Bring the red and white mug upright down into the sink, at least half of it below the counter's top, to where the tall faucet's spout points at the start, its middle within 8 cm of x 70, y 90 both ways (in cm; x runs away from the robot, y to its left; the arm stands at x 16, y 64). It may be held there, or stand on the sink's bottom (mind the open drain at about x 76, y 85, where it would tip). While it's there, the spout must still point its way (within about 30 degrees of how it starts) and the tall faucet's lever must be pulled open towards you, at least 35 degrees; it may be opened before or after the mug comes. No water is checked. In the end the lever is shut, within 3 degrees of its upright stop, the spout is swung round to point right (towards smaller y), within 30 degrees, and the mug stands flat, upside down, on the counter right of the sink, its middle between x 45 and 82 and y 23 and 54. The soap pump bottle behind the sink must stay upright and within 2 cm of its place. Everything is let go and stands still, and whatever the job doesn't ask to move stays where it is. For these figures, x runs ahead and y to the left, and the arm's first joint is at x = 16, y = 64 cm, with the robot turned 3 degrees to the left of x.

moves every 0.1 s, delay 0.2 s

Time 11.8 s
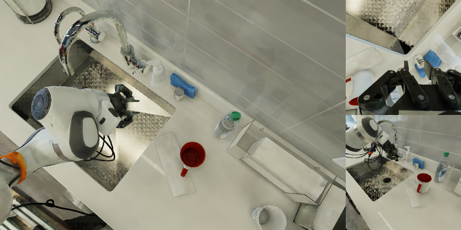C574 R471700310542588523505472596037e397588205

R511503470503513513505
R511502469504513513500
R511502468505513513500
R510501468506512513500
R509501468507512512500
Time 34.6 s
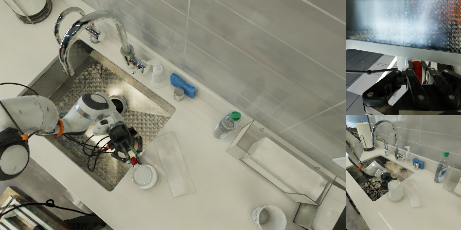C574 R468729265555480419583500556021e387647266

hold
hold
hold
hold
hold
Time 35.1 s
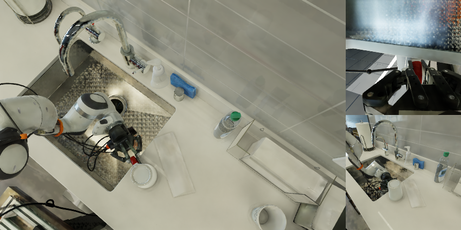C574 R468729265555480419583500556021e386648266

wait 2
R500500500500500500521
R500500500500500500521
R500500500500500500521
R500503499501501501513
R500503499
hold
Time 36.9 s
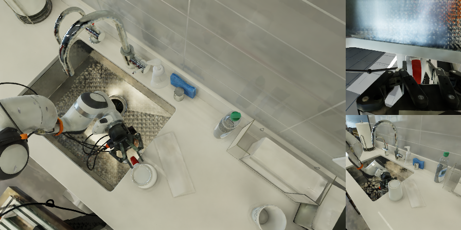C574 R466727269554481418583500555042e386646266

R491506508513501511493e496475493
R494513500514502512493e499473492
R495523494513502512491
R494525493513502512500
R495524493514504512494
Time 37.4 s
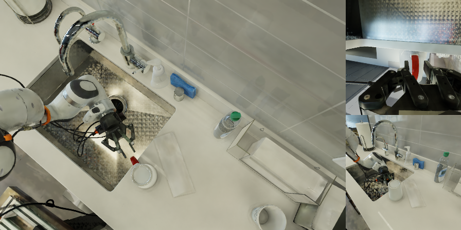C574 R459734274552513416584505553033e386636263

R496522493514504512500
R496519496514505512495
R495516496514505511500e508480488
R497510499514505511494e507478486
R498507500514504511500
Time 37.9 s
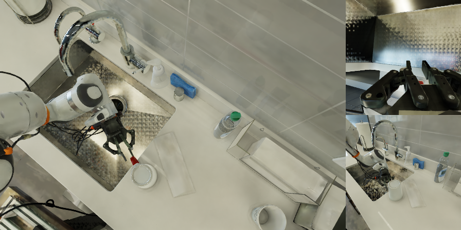C574 R457744273540542418587510548026e391626257

R499503502514505510494
R501501502515506510500
R500499505515505510495
R499497506515505510500
R499495507515505509495
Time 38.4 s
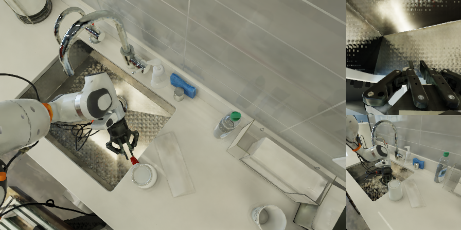C574 R458745275520571432589515542018e398614247

R500494507516505509500
R499493508516505509500
R499493509516505508500
R498492512516504508495
R497492512516504508495
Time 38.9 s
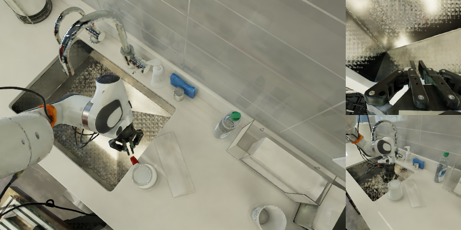C574 R458741280503588453591517538014e402605237

R498490512517505507494
R499489513517505507500
R497489514517505506495
R497489516517505506500
R498488516517504505494
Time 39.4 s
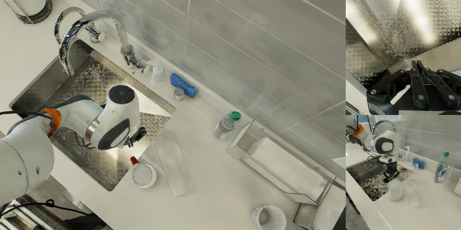C574 R459736288488598483592518535007e405598226

R499487516517505505500
R499487518518505505500
R499488519518505504500
R500488520518506503500
R499487521518506503500
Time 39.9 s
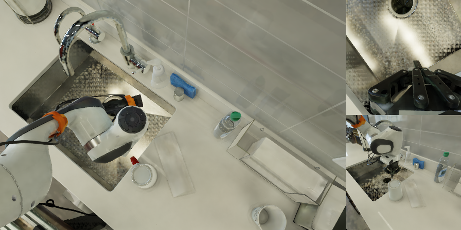C574 R459729297479597516594515531000e405595219

R498487522518506503499
R500488521517506502499
R500489523517506501499
R500489523517507501499
R500490524517508501499
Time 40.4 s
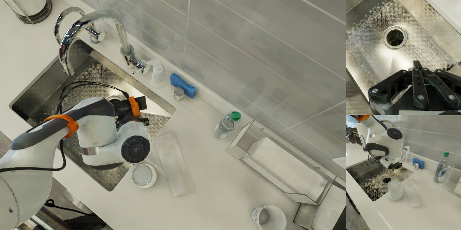C574 R460721311480583551597510522000e405594216

R501491524517508500499
R502493527517509499499
R504493528516510498499
R504494530516510498499
R503495531515511498499
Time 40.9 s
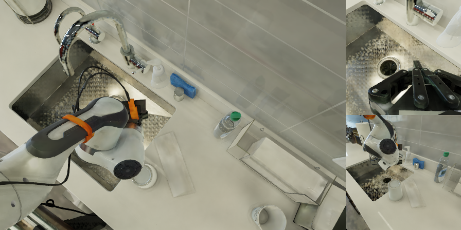C574 R461716323489565575599505510000e406595218

R504498529513511498499
R503500525510509498499
R502499520508507498499
R501500510505504499499
R501501508504504499499
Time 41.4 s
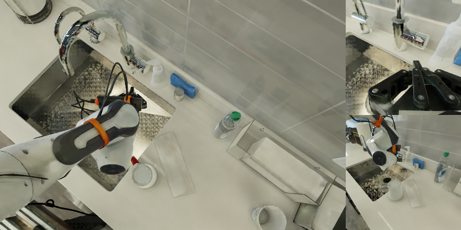C574 R463714338505547588600502493000e409598223

R501501509504504499499
R500503511503504498499
R500503509502503499499
R501501507502504499499
R501501506503503499499
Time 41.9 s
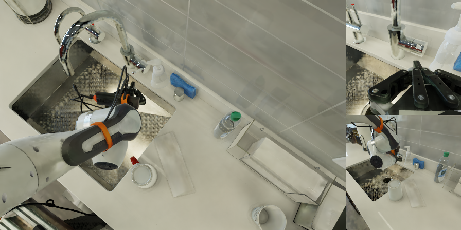C574 R463714343513541590599501486000e410600226

R500502507503503499499
R501503506502503499499
R500502503
hold
hold
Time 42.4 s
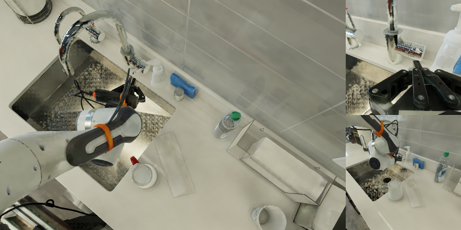C574 R463714345517537591598500481000e410601228

hold
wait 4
R500501503
R500501506
R501502508
R502503508
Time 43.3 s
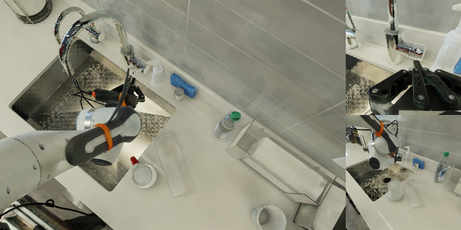C574 R463714346517537591598500482000e410602228

R502503506
R502499505
R503495504
R503493504
R502494503
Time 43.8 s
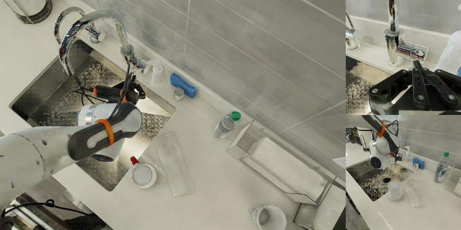C574 R464714349517537591598500481000e411603230

R502495503
R503495504
R504494505
R504493506
R504493506
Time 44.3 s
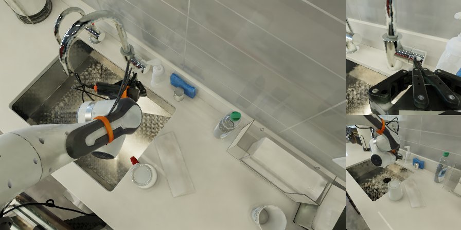C574 R465712350517538591598500481000e410603230

R504494506
R504495507
R504495507
R504496507
R505496507
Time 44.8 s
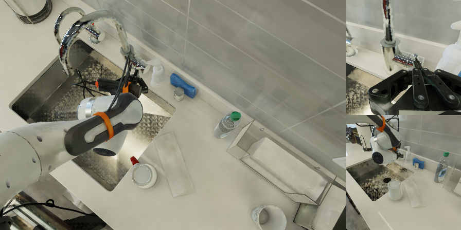C574 R467710352517538591598500481000e410603230

R505496508
R505497508
R504497508
R503498507
R503498506
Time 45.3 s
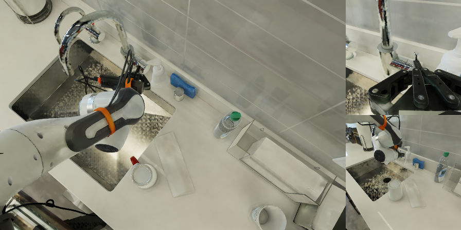C574 R469708355517538591598500481000e411604231

R503498506
R503499506
R503499506
R503499506
R503499506
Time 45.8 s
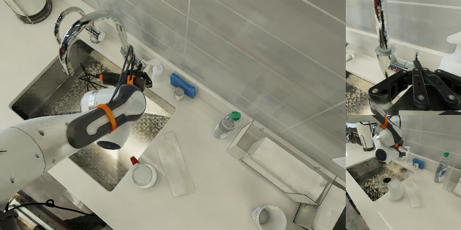C574 R471707357517538591598500481000e411605232

R503499506
R502500505
R502500506
R503499507
R500500500
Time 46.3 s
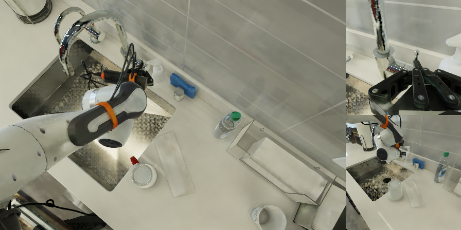C574 R472708358517538591598500481000e412606233

R500500500500500500499
hold
hold
hold
hold
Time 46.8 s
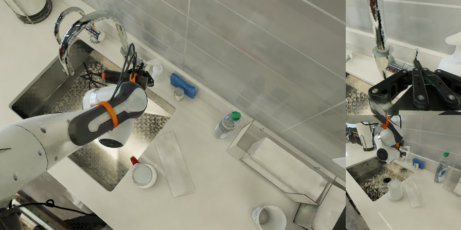C574 R472708358517539591598500481000e411605232

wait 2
R498495488
R496490476
R489484469499499500515
R484482470499498500515
R482484473498498500512
R490492483
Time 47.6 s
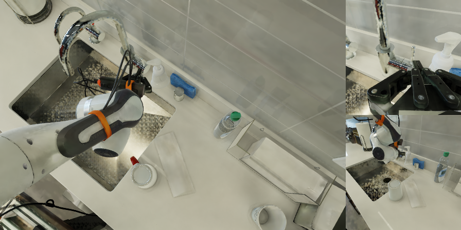C574 R468702347517540590598499482013e407599225

R480486482499499500516
R467478477499497501516
R454467470498496501529
R455466472498496500519
R455474478499496500532
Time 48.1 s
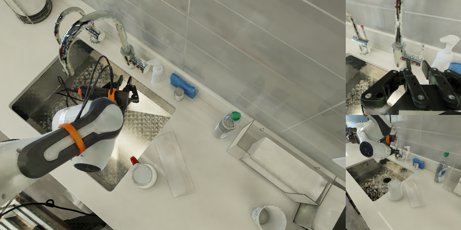C574 R453689334513542590599499486035e395590210

R454476480500496500525
R461478485500497499517
R466481491500497499507
R470485496500497500500
R480491496
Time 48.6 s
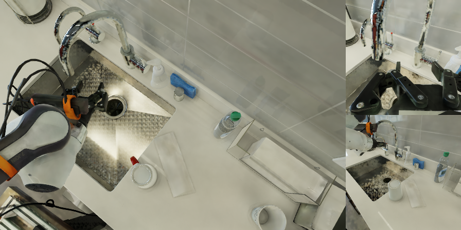C574 R433677327509542590600498491066e382585193

R479490501499497501500
R474489507500496501500
R468486509500496501500
R480490504
R495502511
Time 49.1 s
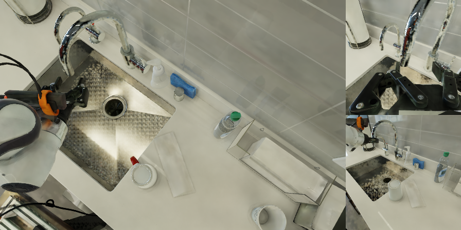C574 R419671329503542591600500497066e378584189

R503510519
R503512523
R501507514
R500503509500500499488
R500503508500500499488
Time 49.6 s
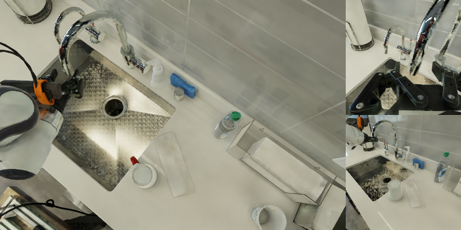C574 R418673336502542591600501497066e380585194

R500505510499500500491
R501505509
R501504508
R500504507
R500505507
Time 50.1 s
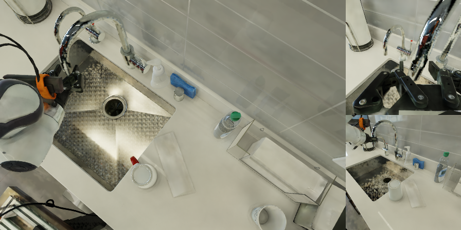C574 R418675340502542590600501497054e382585199

R501503506
R501501503
hold
hold
hold
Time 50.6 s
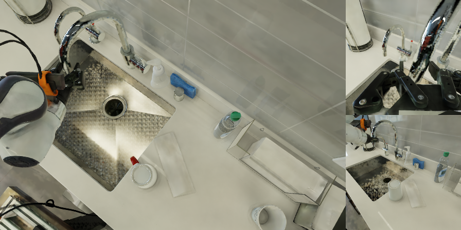C574 R418676341502543590600501497054e383585201

R503501497500499499488
R506501494500498500488
R509500490501498500491
R510499489
R516500486500498500500
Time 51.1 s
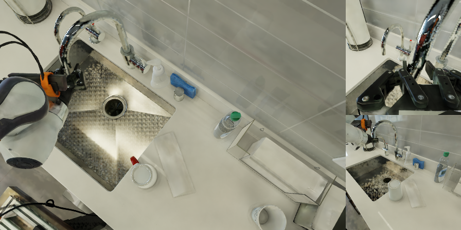C574 R421676339501542591600500499042e383585199

R520500485500496500500
R527500483500496501500
R530500482500496501500
R531500484500495500500
R532499486500495500500
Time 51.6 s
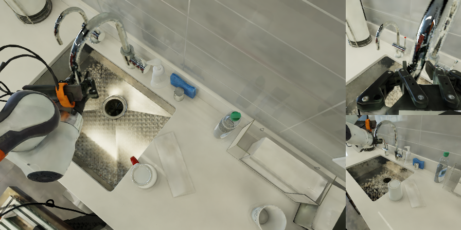C574 R432676332496542590600500504042e383585196

R531500488500496501500
R531501493500496501500
R533501496500496500500
R533501497500496500500
R533501499500495500500
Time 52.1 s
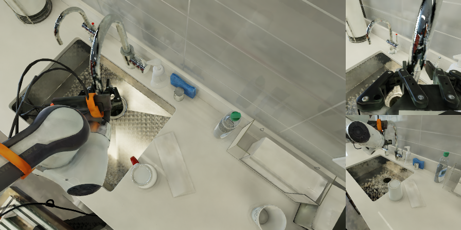C574 R449676326490542590599500511042e388585197

R533501502499495500500
R534501504499496501500
R532501507500496501500
R532501509500496500500
R533501509500496500500
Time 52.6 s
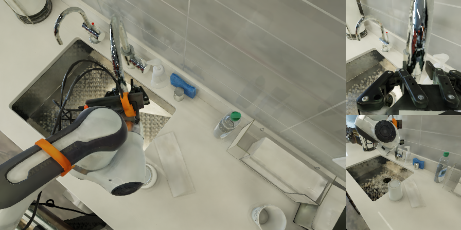C574 R466676327483542589598500518042e398588205

R531500513499495501500
R530501515499495501500
R528501516500496500500
R516501509
R512501507500498500500
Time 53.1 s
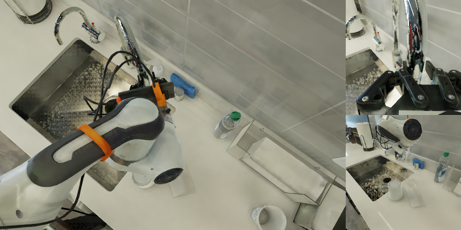C574 R482676333477542588597500525042e409594214

R511500508
R514501511499498501500
R511502508
R508501506499498500500
R506500504
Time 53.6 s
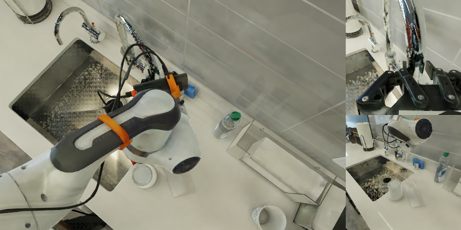C574 R488676338475542587596500528042e414598219

R506500504
R506501504500499501500
R506501504
R506501504500498500500
R503502502
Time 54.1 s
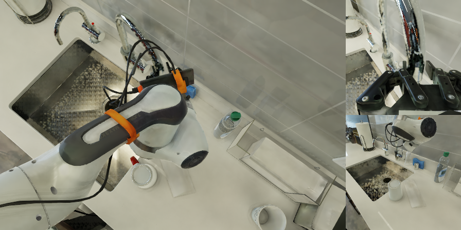C574 R491676340473542587596500529042e417601221

hold
hold
hold
hold
R503496489499500500513
R506490479500500500513
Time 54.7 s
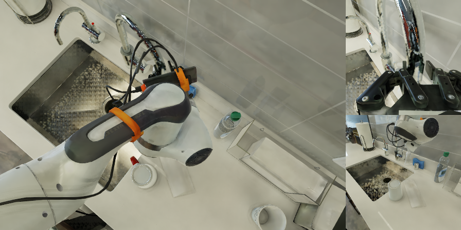C574 R492676340473542586595500530043e418601220

R509479467500500501527
R509474462500499501518
R510469461500499500532
R510468460500500500522
R504482477499500500513
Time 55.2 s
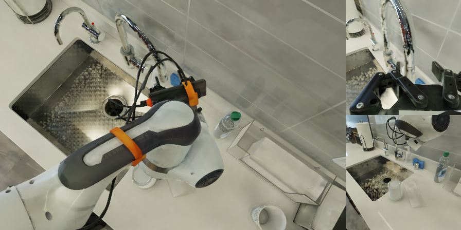C574 R497665325472542587595500530075e416598215

R499496494
R497506506
R500503502
R501497499
R500498500
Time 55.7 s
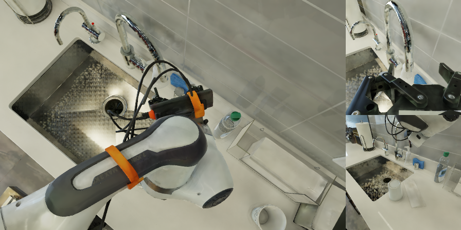C574 R498661319472543586595501530087e414595211

hold
hold
hold
hold
hold
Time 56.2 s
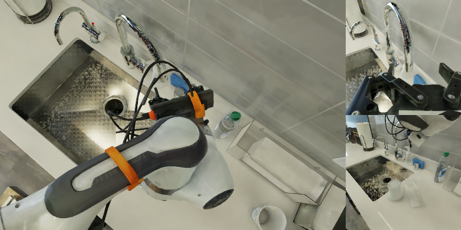C574 R498661319472543586595500530087e414595211

hold
hold
hold
hold
hold
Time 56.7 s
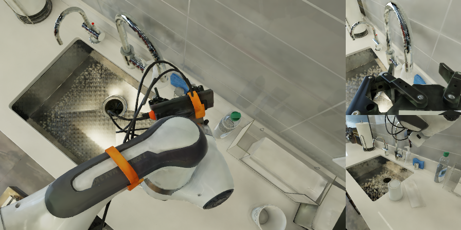C574 R498661319472543586595500530087e414595211

hold
hold
hold
hold
hold
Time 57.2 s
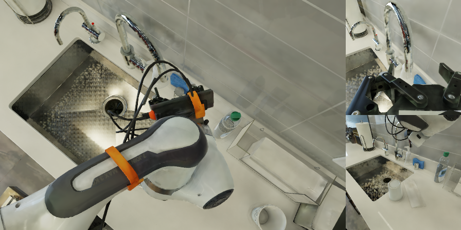C574 R498661319472543586595500530087e414595211

done
